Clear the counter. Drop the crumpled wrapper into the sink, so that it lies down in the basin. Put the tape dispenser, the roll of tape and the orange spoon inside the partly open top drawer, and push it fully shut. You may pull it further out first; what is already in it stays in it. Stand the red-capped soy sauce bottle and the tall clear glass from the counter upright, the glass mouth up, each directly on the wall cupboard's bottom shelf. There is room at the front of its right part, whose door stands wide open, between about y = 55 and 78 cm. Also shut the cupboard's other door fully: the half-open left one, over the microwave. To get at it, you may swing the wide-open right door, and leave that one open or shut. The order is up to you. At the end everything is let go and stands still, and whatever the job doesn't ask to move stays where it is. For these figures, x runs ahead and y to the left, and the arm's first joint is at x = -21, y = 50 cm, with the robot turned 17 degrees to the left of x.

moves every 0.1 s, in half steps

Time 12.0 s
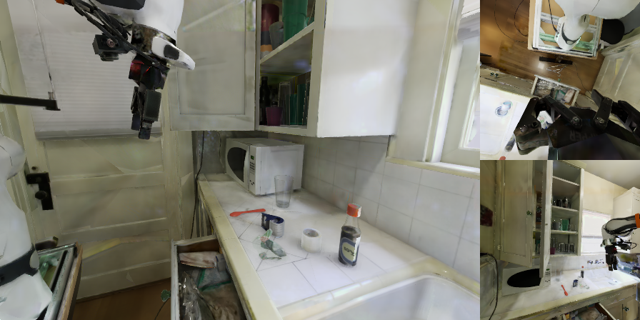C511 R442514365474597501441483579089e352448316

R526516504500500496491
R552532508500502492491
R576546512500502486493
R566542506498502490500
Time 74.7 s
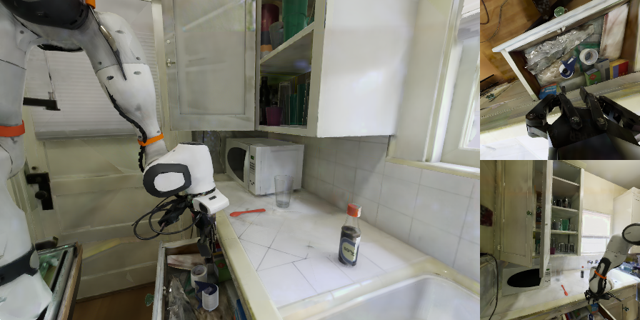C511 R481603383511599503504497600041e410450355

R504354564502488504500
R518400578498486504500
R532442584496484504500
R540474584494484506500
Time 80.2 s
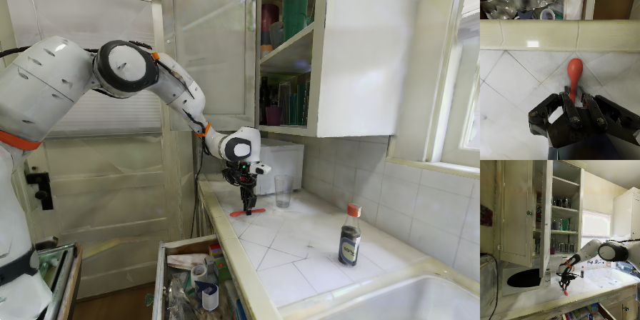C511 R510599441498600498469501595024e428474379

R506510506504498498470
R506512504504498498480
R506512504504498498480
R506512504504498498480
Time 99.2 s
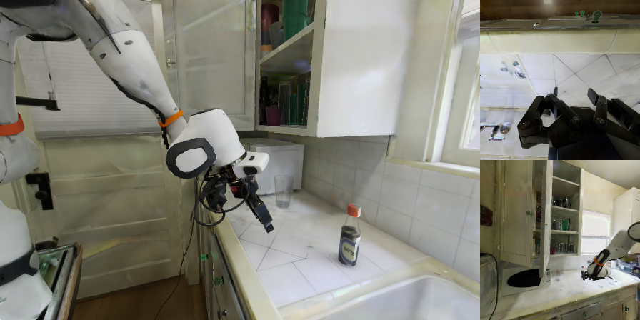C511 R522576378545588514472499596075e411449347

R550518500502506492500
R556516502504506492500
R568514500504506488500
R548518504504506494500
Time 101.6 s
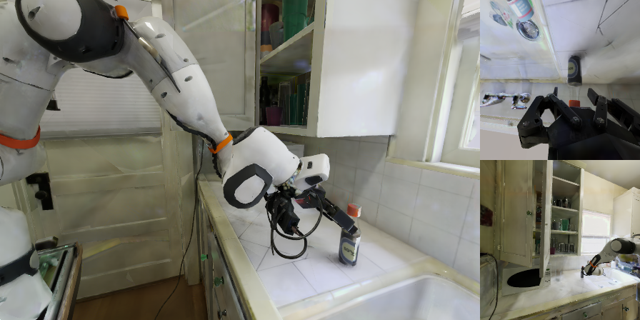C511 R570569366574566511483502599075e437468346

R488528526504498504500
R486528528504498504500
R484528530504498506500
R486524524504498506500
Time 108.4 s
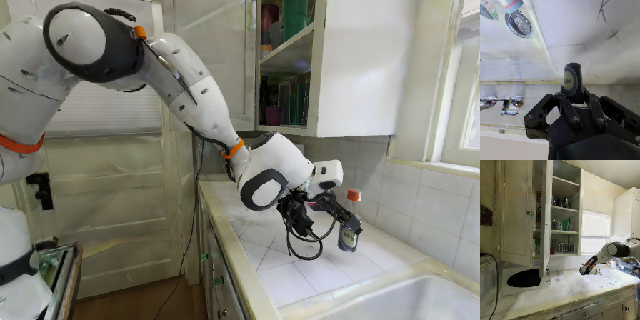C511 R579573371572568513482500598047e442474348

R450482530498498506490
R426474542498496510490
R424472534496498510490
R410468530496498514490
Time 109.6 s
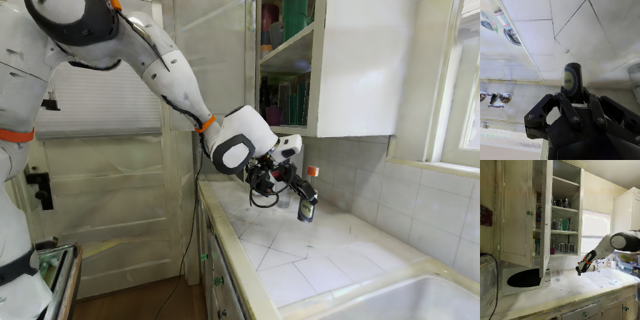C511 R556563391565575514474504597047e424459359

R392422532502500516490
R394392540502498514490
R398370544504496512490
R412356534506498508490
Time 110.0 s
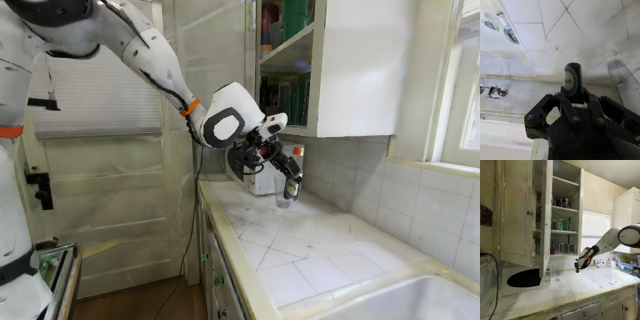C511 R546546401562577516471504596047e410451359

R426354522506498504490
R440356514506498502490
R448356512506498502490
R456354514504498500490
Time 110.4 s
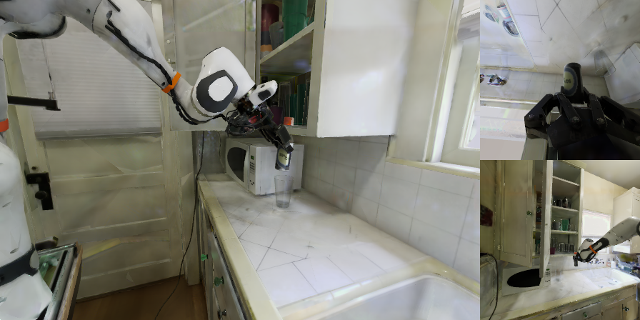C511 R540527407563575520467502595047e400445350

R464350518504498498490
R468348522504498498490
R470348524504498498490
R488352532502498496490
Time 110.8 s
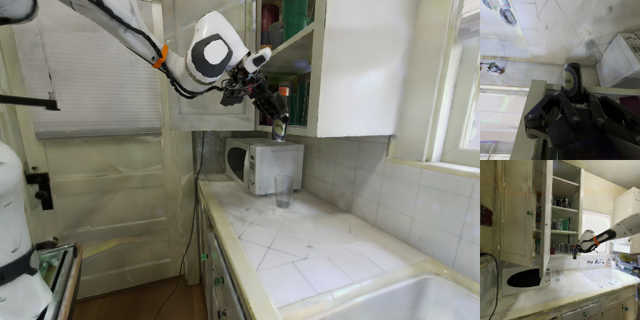C511 R537504413564573524464501593047e394443342

R506358538502498494490
R538404538
R564448536498502496490
R586484536498502496490
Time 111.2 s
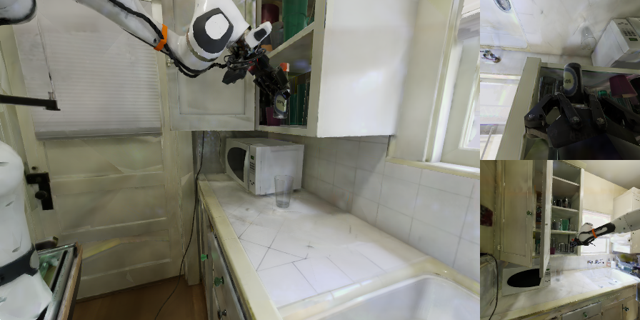C511 R539484420566569529461499592047e394443344

R578504526496504498490
R586514524496504498490
R586514518496504496490
R586512514496504496490
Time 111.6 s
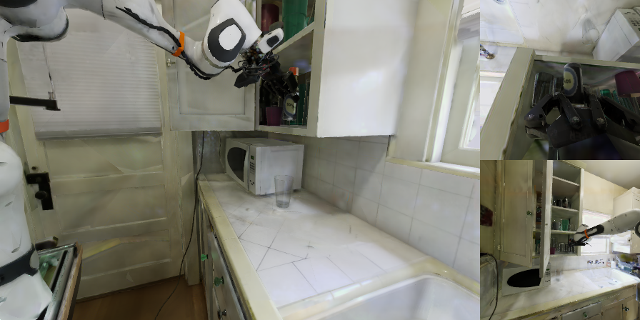C511 R548486425566569529461499592047e400446353

R572508508496504496490
R562512506498504496490
R550514504
R544514502
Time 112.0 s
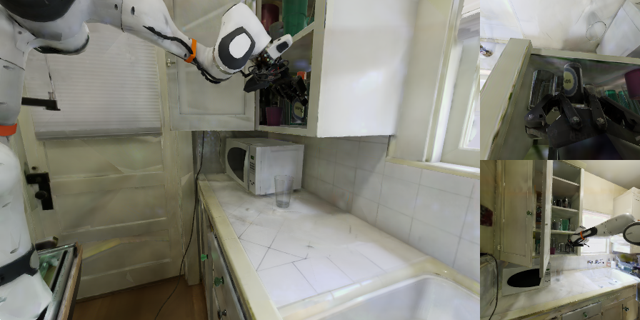C511 R556489428567569528462500592047e406450360

R538510500
R532510498
R526510496
R522512496
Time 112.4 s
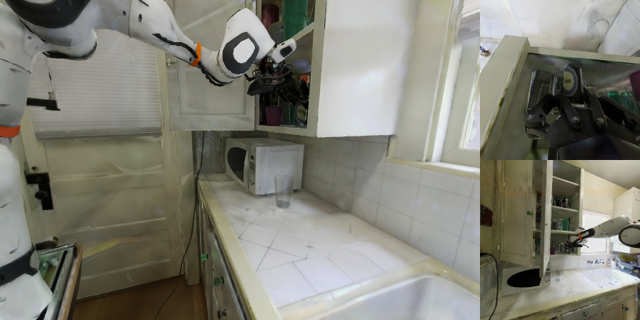C511 R559492429567569527462501592047e408452363

R520508494
R518508494
R516510492
R514510492
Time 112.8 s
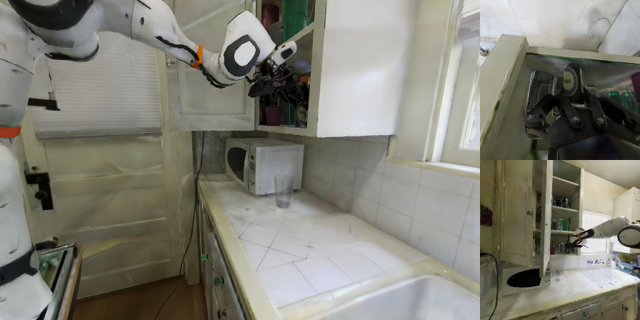C511 R559493429568568528462501592047e409452363

R514510490
R512510490
R512510490
R512510490
R512510490
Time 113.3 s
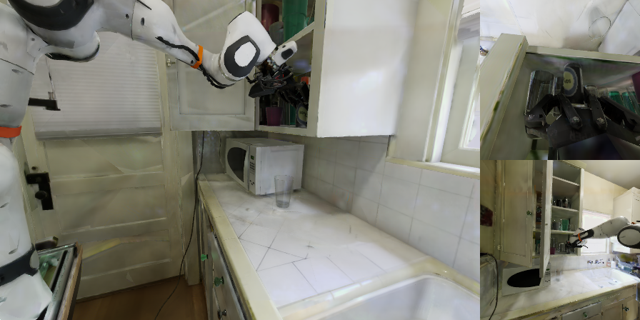C511 R560493429568568528462500593047e409452363

R510510490
R508510492
R504510496
R500510498
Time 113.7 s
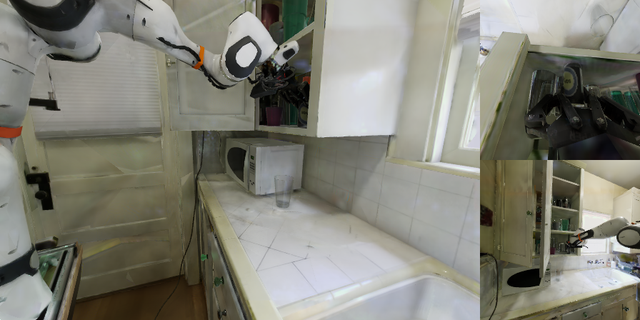C511 R561493428569567527463500593047e410452363

R498510498
R498510500
R498510500
R498510500
R498510500
R498510500
R498508500
R498508500
R498508500
R498508500500500500521
R498508500500500500521
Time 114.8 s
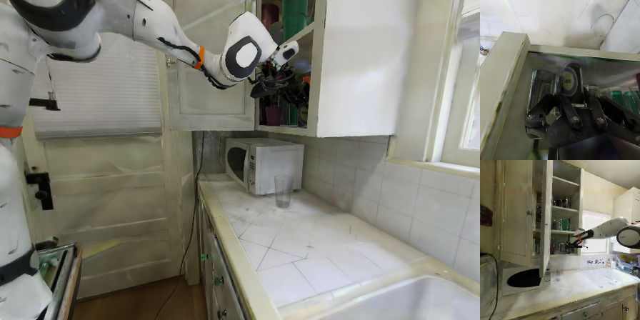C511 R561493428569567527463500593047e410453363

R498508500500500500521
R498504500500500500515
R496486500502500498506
R494476498
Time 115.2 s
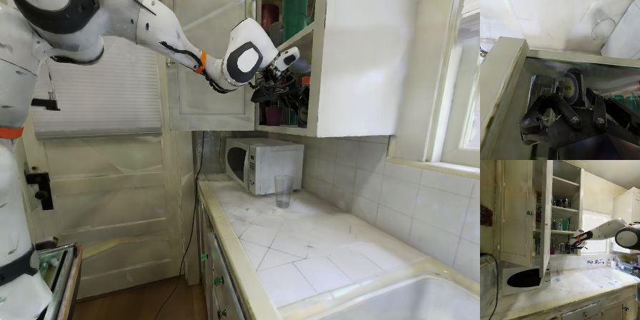C511 R562497428568569526463502593067e411453365

R494474498
R494478498
R494486498
R494494500
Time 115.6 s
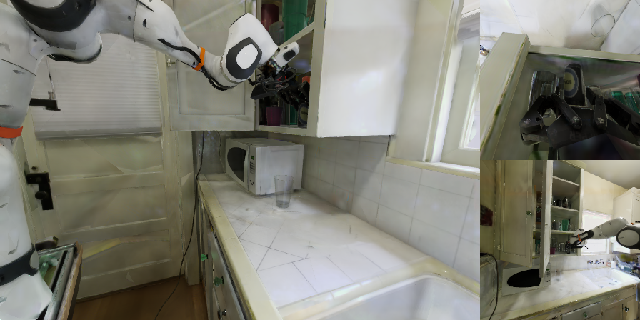C511 R562493428569567527463501593067e410453364

R496502500
R496506502
R468506490
R440504480
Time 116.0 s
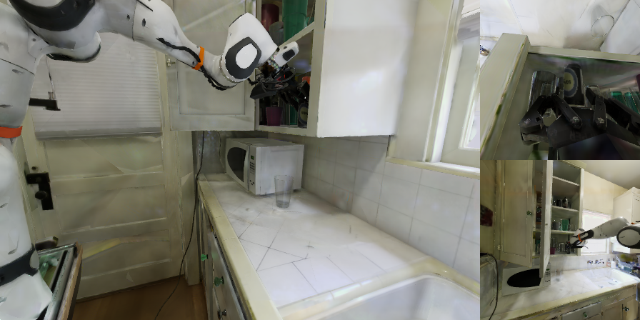C511 R561493428569567527463501593067e410452363

R438502476
R420500466
R412498458500502504500
R418500460
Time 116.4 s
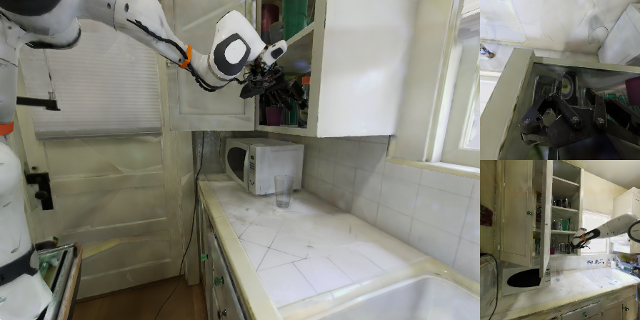C511 R551493425569568526462502593067e402447356

R412502458496504506521
R406506456492504508521
R402508454488506510519
R414534472488504512510
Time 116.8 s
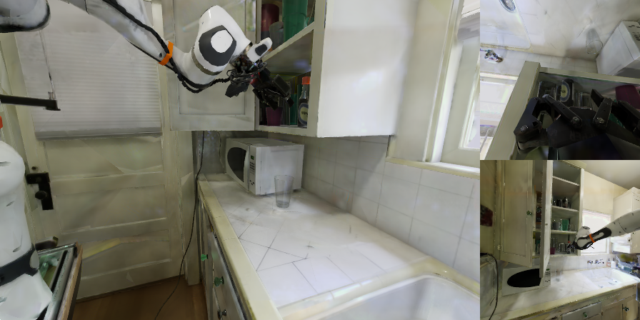C511 R539494421568570523463506593088e396444346

R428556490492500510500
R446568504494500508500
R472578520496498504500
R496578532502496500500
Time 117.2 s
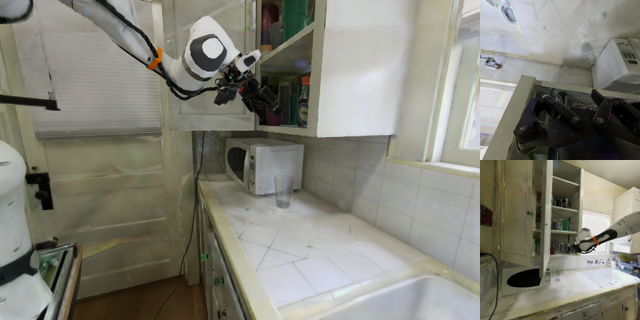C511 R530503423564573523460507591088e393443343

R516576542506494496500
R524558530504496496500
R530560534504496496500
R536562538504494496500
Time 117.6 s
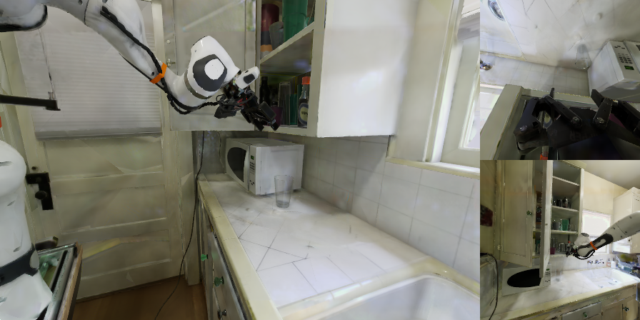C511 R530512428564572526457505590088e395444347

R538570546506492494500
R536556534504494496500
R536560536504494494500
R540562536504494494500
